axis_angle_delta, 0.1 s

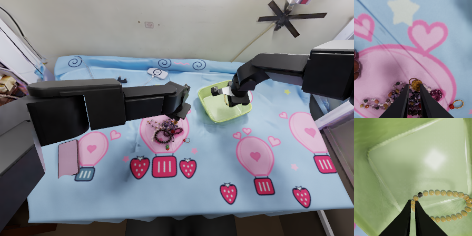R 600 -210 41, 1 0 -100, 100 -1 1, 6. L 542 30 26, 1 1 -100, -46 -89 -1, 16. Base. Camera 220 25 599, 49 0 -87, 0 -100 0

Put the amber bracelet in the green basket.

right position: 0.2 0.0 -0.5; rotation: 0.42 -0.82 0.38 0.1; gripper: 0.0
left position: 0.0 -0.1 -0.3; rotation: 0.01 -0.54 0.84 0.1; gripper: 1.6
base: 0.0 0.0 0.0
